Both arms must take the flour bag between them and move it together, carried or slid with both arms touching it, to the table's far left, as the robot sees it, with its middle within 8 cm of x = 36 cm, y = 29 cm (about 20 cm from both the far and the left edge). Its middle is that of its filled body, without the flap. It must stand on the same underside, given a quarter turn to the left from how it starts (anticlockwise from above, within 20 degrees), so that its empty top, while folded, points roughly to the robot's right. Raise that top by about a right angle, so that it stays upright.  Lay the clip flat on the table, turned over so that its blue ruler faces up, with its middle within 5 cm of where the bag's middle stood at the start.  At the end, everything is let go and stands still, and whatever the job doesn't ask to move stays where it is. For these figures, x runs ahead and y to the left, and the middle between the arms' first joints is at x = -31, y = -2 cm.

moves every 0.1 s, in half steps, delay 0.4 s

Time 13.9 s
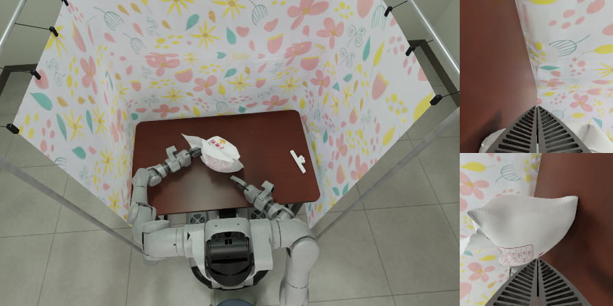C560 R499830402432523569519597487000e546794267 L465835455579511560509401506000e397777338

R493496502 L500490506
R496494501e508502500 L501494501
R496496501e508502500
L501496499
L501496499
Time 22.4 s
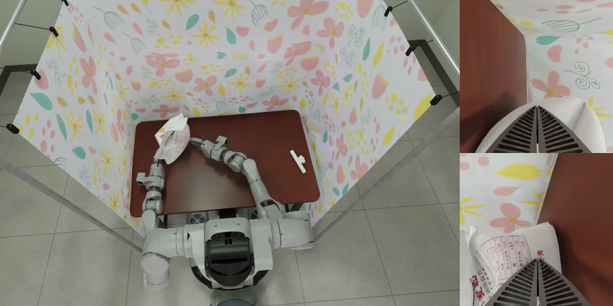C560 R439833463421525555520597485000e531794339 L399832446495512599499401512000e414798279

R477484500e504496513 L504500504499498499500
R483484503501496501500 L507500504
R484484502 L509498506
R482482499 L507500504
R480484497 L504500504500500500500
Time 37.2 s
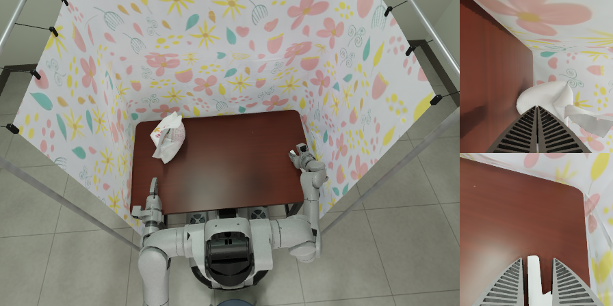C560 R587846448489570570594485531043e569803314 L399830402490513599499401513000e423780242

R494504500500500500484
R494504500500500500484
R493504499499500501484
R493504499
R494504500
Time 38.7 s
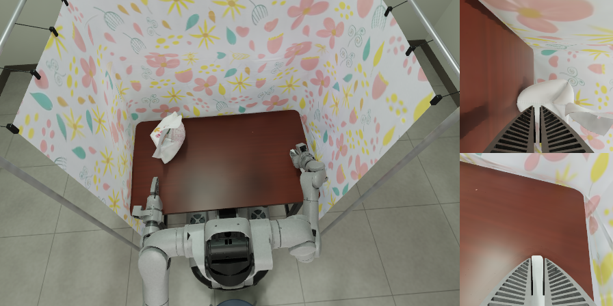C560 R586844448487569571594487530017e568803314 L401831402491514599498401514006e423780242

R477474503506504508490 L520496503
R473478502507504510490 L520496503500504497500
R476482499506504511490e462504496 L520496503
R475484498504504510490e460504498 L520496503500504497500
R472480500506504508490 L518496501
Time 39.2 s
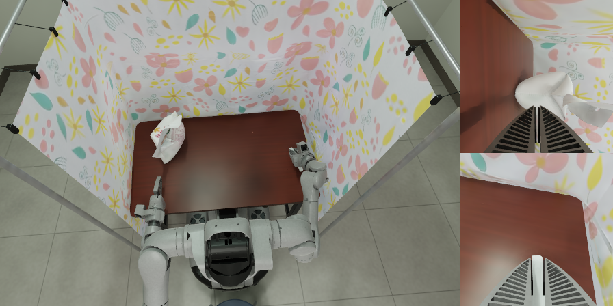C560 R582838448485567573596492528017e566804314 L406829402495514599497401514004e423779241

R476480502506504508490 L518496501500504497500
R476486499504506510490 L518498501500504497506
R475490498504506510490 L518496501500506497506
R472490498506504511490 L520496503
R470490496506504511490 L520496503
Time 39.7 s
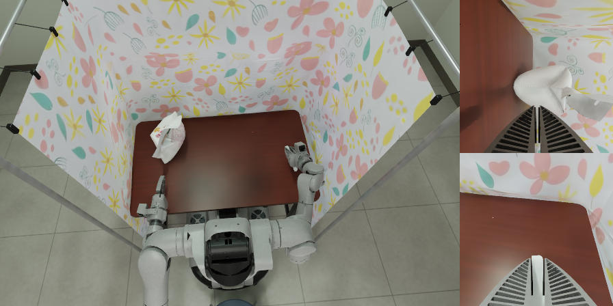C560 R576834447482562576597499524017e558804312 L410828403498514599496401514004e423779241

R472488498506504508490 L520496503501504499500
R470488499506504508490 L516496501499504499500
R467488499506504511490e457494492 L516496501500504497500
R466490498506502511490 L517494503500504497505
R472490498504504510490 L520496503500504497505
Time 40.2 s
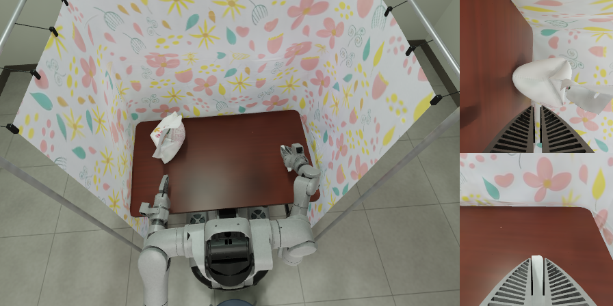C560 R569832447480557580598506520017e549804310 L415828403501514599495401514009e423779241

R475490498504504510490 L521496501
R469488498504504510490 L520496500500504497500
R469488498506504508490 L518496501
R467488499507504510490 L518496501501504499500
R469488498506504511490e484496476 L518496501501506499500
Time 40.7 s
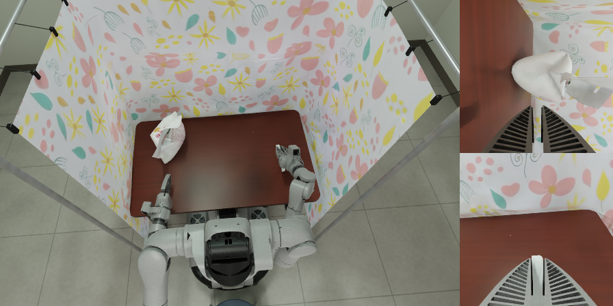C560 R562830446478552582597514518017e540803308 L419827404504515599494401515013e422779241

R469488498503502511490e494498477 L518496501500506497505
R474494495502502507490 L517496503500504497505
R482496499e498498484 L511496503e503502500
R479492499502502507490 L514496503
R477492498503504508490 L516496501500502500500
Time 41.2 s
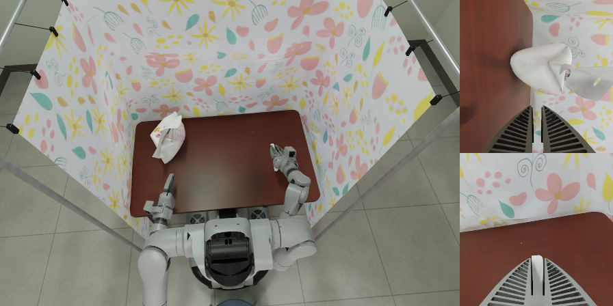C560 R555827446476546585596522515017e533801304 L423826404508515599493401515014e422779241

R482494499502502507490e501500484 L510496501e497500500
R482492499502502507490e511502483 L511498503500504497500
R479494496502502507490 L516498501
R483496497e501500484 L513500501e500502500
R482492499503502506490 L513498501500502500500
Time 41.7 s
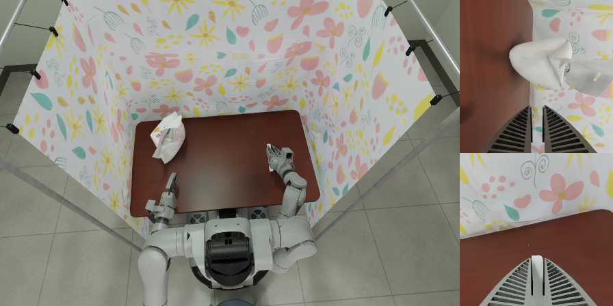C560 R549826445475543587595528513017e531801301 L426825404510514598492401515017e422779241

R487494499 L508498500
R479492499502500507490 L513498501499504499500
R473490499500502511490e504500493 L517498503
R469490500499502513490e507502490 L520494503501504499500
R486500497e513504493 L513496501e500502503
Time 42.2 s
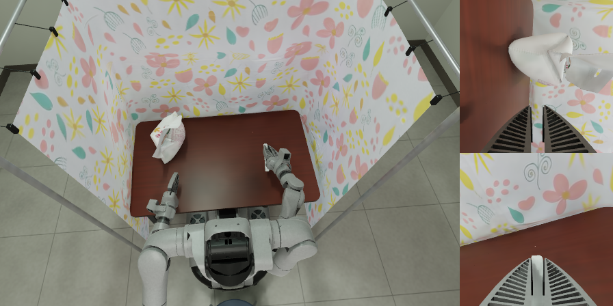C560 R545825444474541587594533512017e532801297 L429825404512514598492402515017e422779241

R483496497500500506490 L511496503501504499500
R475494498500500508490 L517496503
R470490499499502513490 L517494503500504497500
R473490499499502510490e504500493 L516496501
R472492500497500511490e513504496 L517494503500504497508
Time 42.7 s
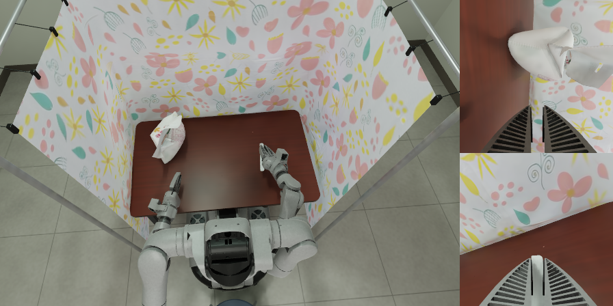C560 R540824444472540587591540511017e532800296 L432824404515515598491402516017e422779241

R489500500e517506497 L514496503500502497508e499502501
R486500500497500506490 L517494503501504499500
R479496502496500510490 L520494503
R469492500495500514490 L524492504500506497500
R483492503497500509490e514506505 L513494504e500502503
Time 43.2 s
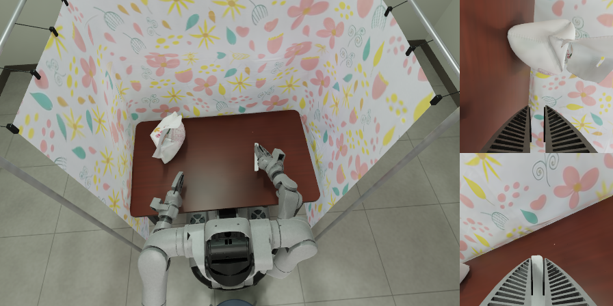C560 R533822444469538587587548510017e531800295 L436824405517515597490402517022e421779242

R485490504497500509490e523508502 L514494503
R490500502 L514494503
R482500502494498509490 L520494503500504497500
R470496502492496514490 L523494502500506497500
R482494505494498509490e513506518 L520494503e493502504
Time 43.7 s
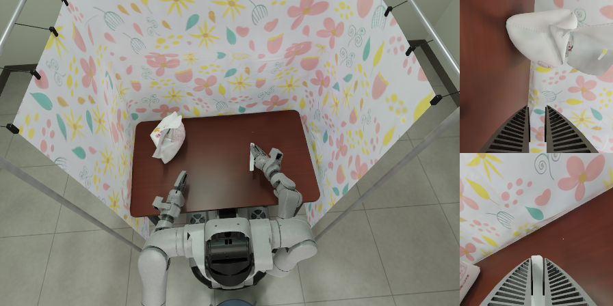C560 R527822443465539585582556508017e531800297 L440823405521515597489402517024e421779242

R480492506494498509490e517508517 L521494504500504497500
R480500503492498511490 L524492504500506497500
R485498504494498509490 L517492503
R479494505493496510490 L523492502501504499508
R487496504496498507490e516506515 L517494503500502497508e499504504
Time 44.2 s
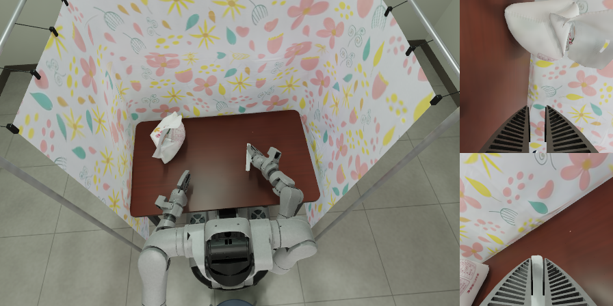C560 R522822443460540583577563506017e532801300 L444822405524515596489402518024e421780243

R480492506496498510490e517506517 L518494504500504497500
R482502502490496510490 L524492504500506497500
R486500503493498507490e503500525 L520494503e499504504
R477490506496498510490e503500523 L520492503503504497500
R477498503490496513490 L527492504501506496504
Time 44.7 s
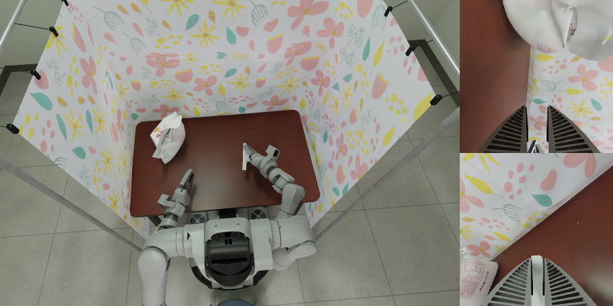C560 R518822443455541579571570504017e532801306 L449821406527514595488402518031e420780243

R473498505489494514490 L530492504500506497504
R463490506490494516490e503498534 L531492502500506497500
R470494505489496514490 L533490504501506496500
R479500507489498514490 L533492504500506497505
R475496506489496514490 L531492502500506497505
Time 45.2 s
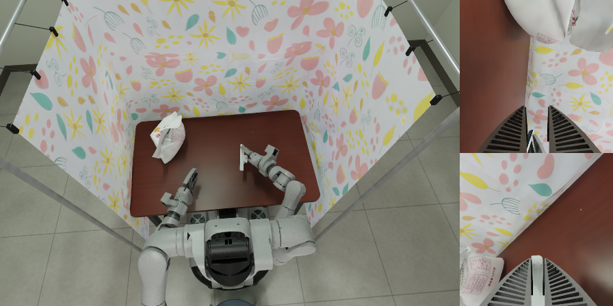C560 R513823443449544574564577499017e531801312 L454820406531514594486403519033e420781245

R470496505489496514490e512500522 L530488504501508496500
R475498506490496513490e516502518 L533490504501508496500
R475500506490496513490 L533494504500506497505
R473498505489496514490 L531494502500506497505
R473494505489496514490e524504512 L530490504500506497500
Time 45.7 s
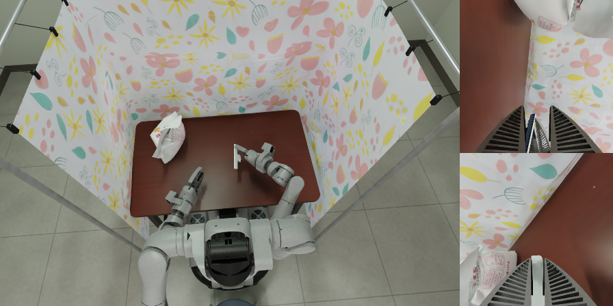C560 R505822443440543567553585493017e532800319 L462818407536513592485403520038e420783246

R472494506489496514490e537510505 L530490504500506497500
R493506504493498507490 L520492503
R492508503494498506490 L517494503500504497500
R482498502493496510490 L521492501500506497500
R480496503493496510490e538508501 L524492501500506497500
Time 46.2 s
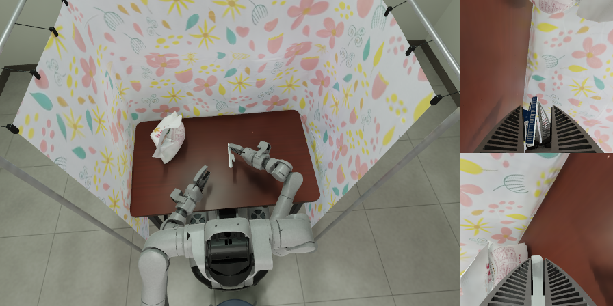C560 R497821443431540560541590487017e535800323 L469817407541513590484404521042e420784248

R482496505494498509490e548512494 L523494502
R497508503492500506490 L520494503500504497500
R492506500492498506490 L514494503
R489502503496498504490e531504500 L513496501501504499500
R490496504497498506490e540506497 L513496501501504499508
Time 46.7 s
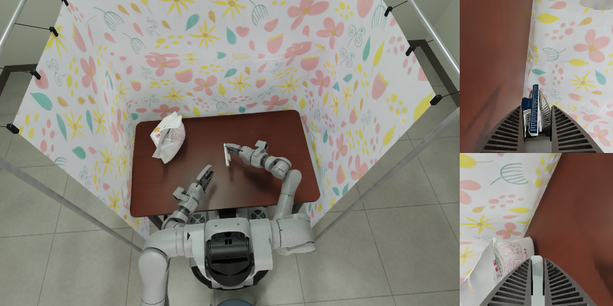C560 R492821443426537556534593483017e541801324 L474816408545512589483404522042e419786250

R500506503494500503490 L511496503500502497508
R494506500494500503490 L513496501
R489500500496498504490e521502501 L511496503500502497500
R487496502497498506490e527502504 L509496503
R497500506496500504490 L510496501501504499500
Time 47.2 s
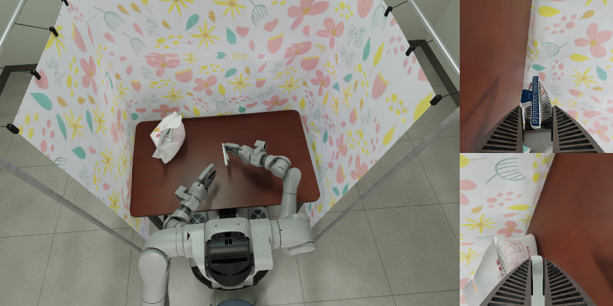C560 R490822443423536553529593478017e548803323 L477815408547511588483404522047e419787251

R493498504496498504490 L513498501
R490498504496498504490 L513498501
R489496503497498506490 L511498500499502499500
R487496502497498506490e518500504 L509498503
R486494500497498506490e521500504 L510494504500502497500
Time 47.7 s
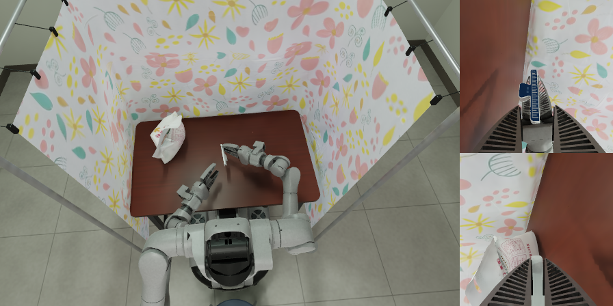C560 R487822443421535550525593475017e552803323 L480814408549511587482404522049e419787252

R499500504 L509496503
R497498503 L506498500
R497496503
R497496503
R497496503
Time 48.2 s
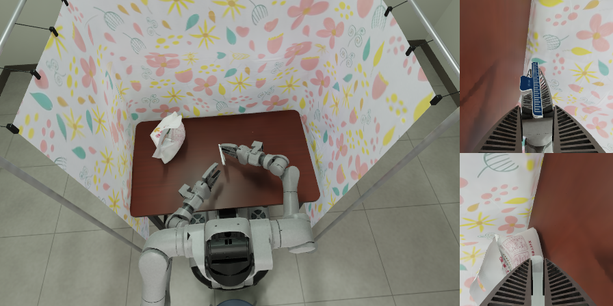C560 R485822443419533548522594472017e554803324 L482814409550511586481404523049e420788253

R500496503
hold
hold
hold
hold
L506502508
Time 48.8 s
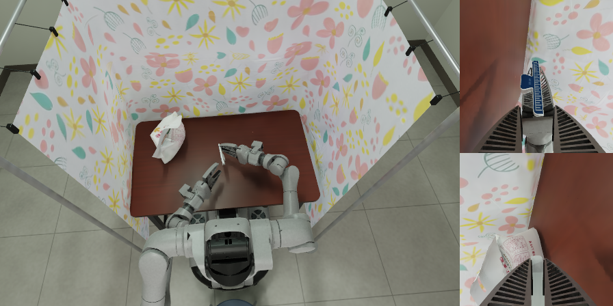C560 R485822443419533548521594472017e554803325 L482814409550510586481405523049e420788254

L509502517497502500500
L507502521
L505500521
L503502520
L503504517497498500500
L502504513
L500500511499498501493
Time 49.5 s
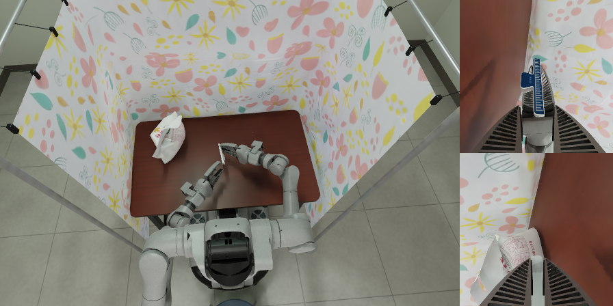C560 R485822443419533548521594472017e554803325 L485814411552511585481405524049e420790256

L500500511499498501493
L500500514
L500500514
L500502511
L500504511497500500500
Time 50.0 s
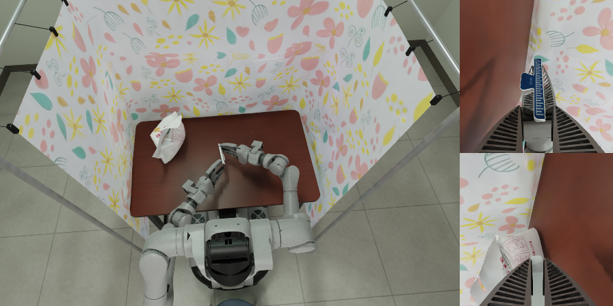C560 R485822443419533548521594472017e554803325 L487814414551513585481405526044e421792259

L500504511
L500500511
L502502510
L500504511
L500504511
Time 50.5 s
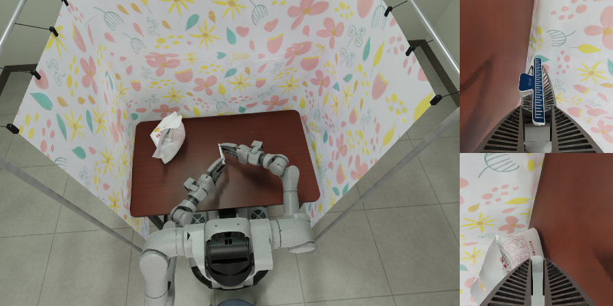C560 R485822443419533548521594472017e554803325 L488814416552514585481406527042e422794261

L500504511497498500500
L497504509
L496500504500498500460
L497498503500500500460
L497498503500500500480
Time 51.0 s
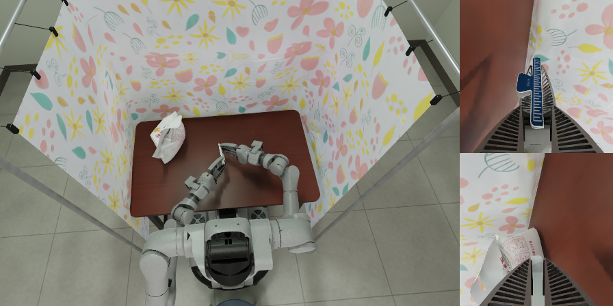C560 R485822443419533548521594472017e554803325 L489814418552514584480406527042e422795263

L496500501500498500481
L496500501500498500481
L496500501501500501481
hold
hold
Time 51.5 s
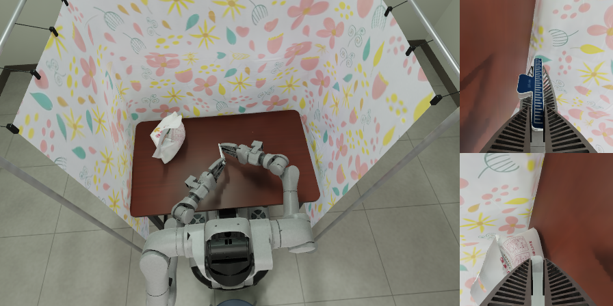C560 R485822443419533548521594472017e554803325 L489814419552514584480406528019e423795264

hold
hold
R500500500499498501530
R500500500499498501530
R500502500500500500524
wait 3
